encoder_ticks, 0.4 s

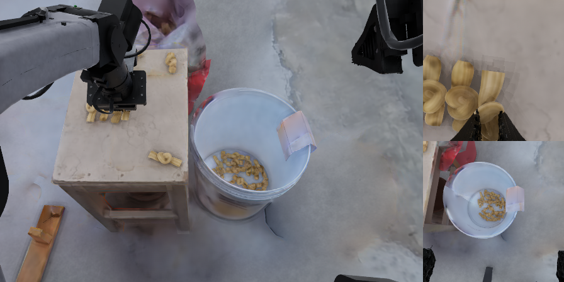R joints -12 77 99 -84 -7 -12, 277 -266 311, 49 3 -87, 3 -100 -1, 94. L joints -20 120 89 -46 -5 -16, 425 93 32, 23 0 -97, -6 -100 -2, 14. Camera 54 0 553, 46 -12 -88, -13 -99 7
1906,2920,3180,1090,1968,1908,94,1825,3415,3064,1520,1994,1864,14

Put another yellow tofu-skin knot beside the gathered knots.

1906,2920,3180,1090,1968,1908,94,1830,3442,3065,1549,2001,1871,13
